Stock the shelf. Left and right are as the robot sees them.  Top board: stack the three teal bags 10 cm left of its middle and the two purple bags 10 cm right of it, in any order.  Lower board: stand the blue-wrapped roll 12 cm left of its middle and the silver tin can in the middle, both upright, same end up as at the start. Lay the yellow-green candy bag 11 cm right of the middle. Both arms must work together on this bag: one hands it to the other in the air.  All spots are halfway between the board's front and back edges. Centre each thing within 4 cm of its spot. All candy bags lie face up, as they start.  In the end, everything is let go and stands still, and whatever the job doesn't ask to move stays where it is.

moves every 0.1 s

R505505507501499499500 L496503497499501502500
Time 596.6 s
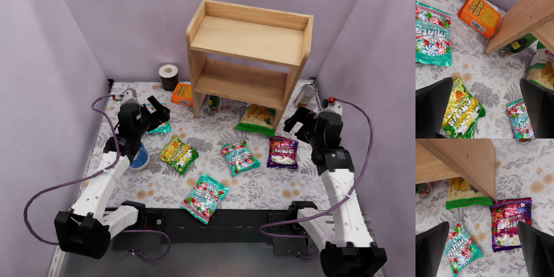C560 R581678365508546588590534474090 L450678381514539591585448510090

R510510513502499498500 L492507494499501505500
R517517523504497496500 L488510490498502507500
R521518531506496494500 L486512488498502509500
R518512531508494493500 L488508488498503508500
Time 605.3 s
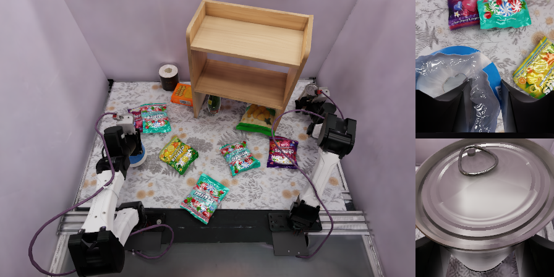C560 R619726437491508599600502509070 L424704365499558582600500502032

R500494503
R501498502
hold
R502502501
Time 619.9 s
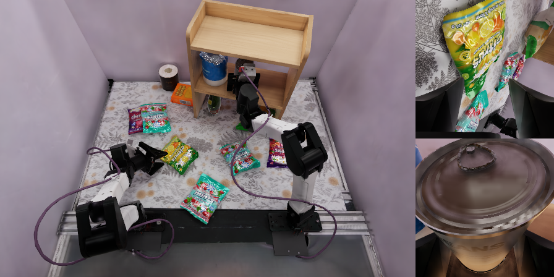C560 R534676429505492600600499495070 L450723355551556565537417542060

L505510490495501497500
L503507492497501498500
L502503496
hold
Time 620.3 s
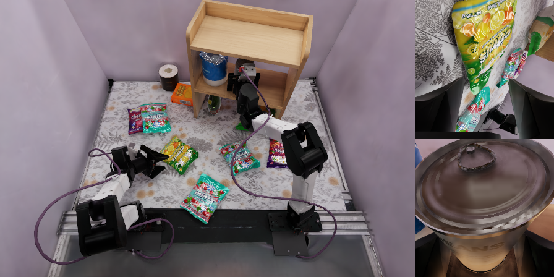C560 R534676429504492600600499495070 L451725353553557562536418545060

hold
hold
R500501500499501500517
R500501500499501500517
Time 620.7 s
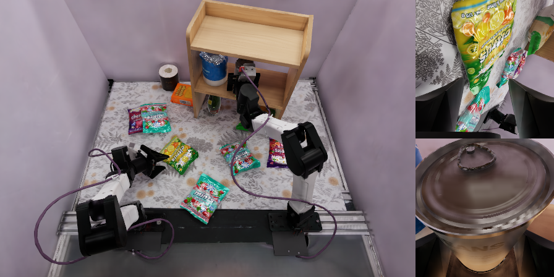C560 R534675430504490599600500495077 L451725353553557562536418545060

R500501500499501500516
R501513498496501498500
R501525497492501496500
R501526498492501496500
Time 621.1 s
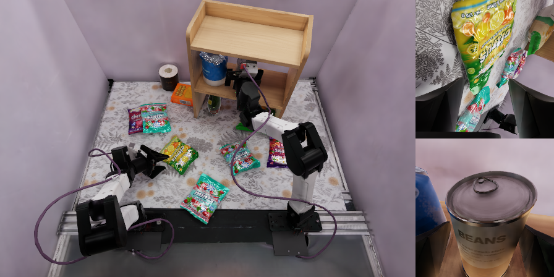C560 R534670430505485599600502496086 L451725353553557562536418545060

R501525498492500496500
R501523495493500497500
R501516492495500498500
R499507485
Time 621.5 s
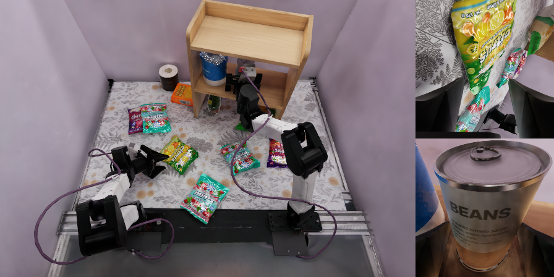C560 R535678429504492600600498495086 L451725353553557562536418544060

R500498480
R499491468
R497491459
R496488453
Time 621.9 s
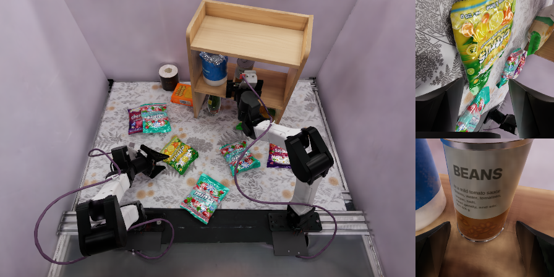C560 R534679420504494600600498496086 L451725353553557563536418544060

R497485452503501501500
R499483455503502501500
R490483459501496498492
R481484463499490496492
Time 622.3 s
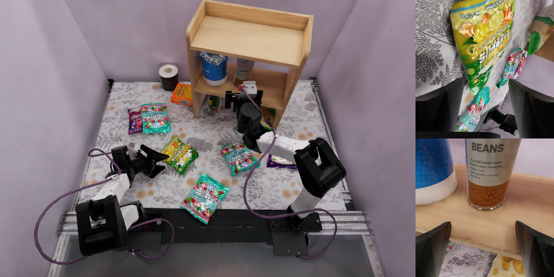C560 R532677406501495600600497499081 L451725353553557563536418544060

R482488474498490495494
R477498479495487492490
R471508483492483490490
R464516483490479487484
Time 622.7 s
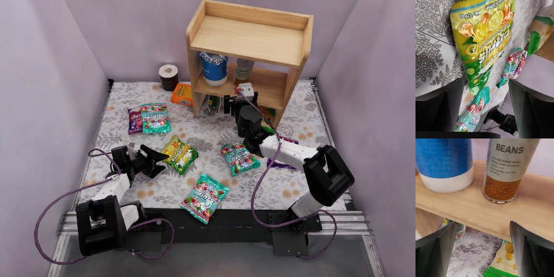C560 R526677400491500600599491509068 L451725353553557563536418544060

R461517483489477487491
R460516485489476488485
R460514488490475489490
R460511490491475490484
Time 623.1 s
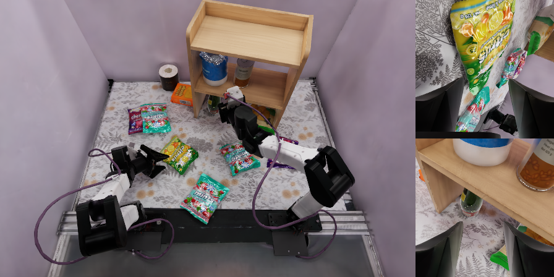C560 R518684397474514596594483528052 L451725353553557563536418544060

R459514491490474490490
R459521492489474490485
R459527492488474489491
R461530491488474489485
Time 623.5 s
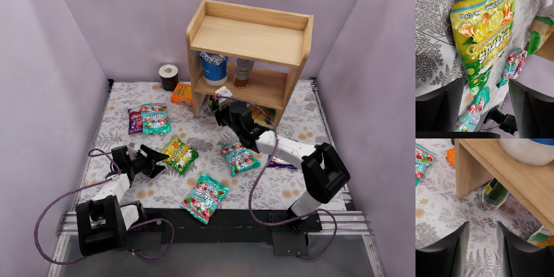C560 R507690395454529584583479553033 L451725353553557563536418544060

R463529491488474489490
R464527491489474490484
R465526490489474490490
R466528489489474490486
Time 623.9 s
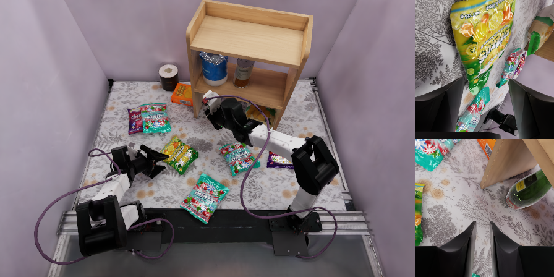C560 R499699393442542570569480570017 L451725353553557563536418544060

R466529488489474490492
R467529487489474491487
R469530486489474491492
R470531484489473492500
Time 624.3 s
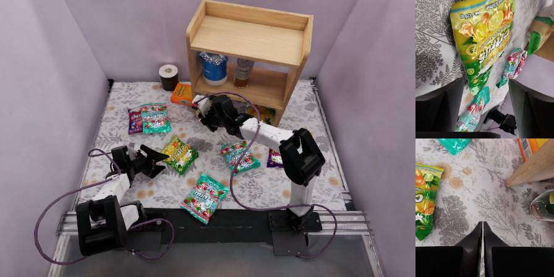C560 R490709391433557548548484586000 L451725353553557563536418544060

R471531483489473492500
R471532481489473493500
R473530480489474493500
R478523481491478495500
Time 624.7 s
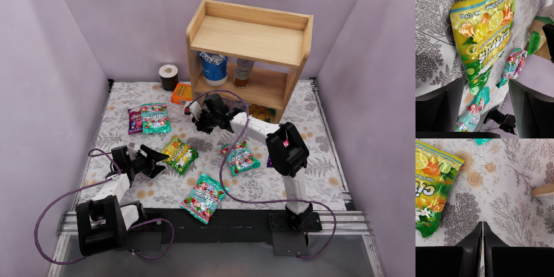C560 R484718389430565530530489595000 L451725353553557563536418544060

R480519480492481496500
R483515481493483497500
R483513484494485498500
R485512486495486499500
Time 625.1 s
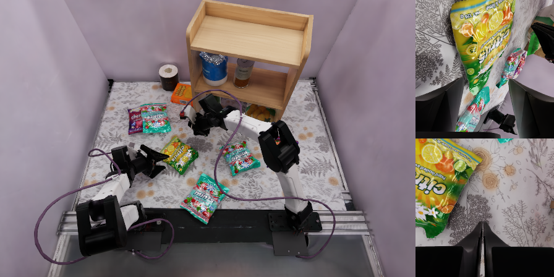C560 R480724386430570515515495599000 L451725353553557563536418544060

R487511486495488499500
R488509487495489500500
R488507488496490500500
R487506489496490501500
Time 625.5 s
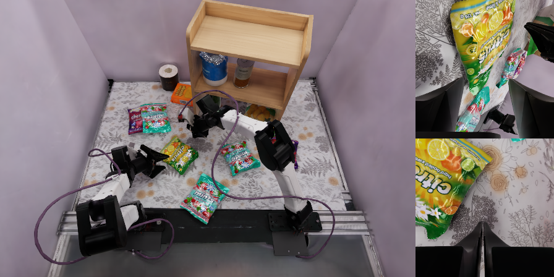C560 R479727384431572508509498600000 L451725353553557563536418544060

R488507489496490500500
R488505490496491501500
R490504490497493501500
R492502490497494502500
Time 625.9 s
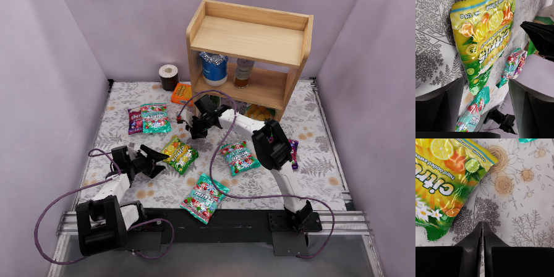C560 R478728384432573504505499600000 L451725353553557563536418544060

R492500491498495502500
R492500492498495502500
R492500492498495502500
R493500493498496502500
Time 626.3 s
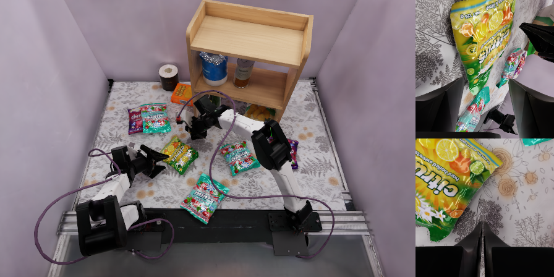C560 R477728383432573502503500600000 L451725353553557563536418544060

R495500496498497501500
R498500498
hold
hold
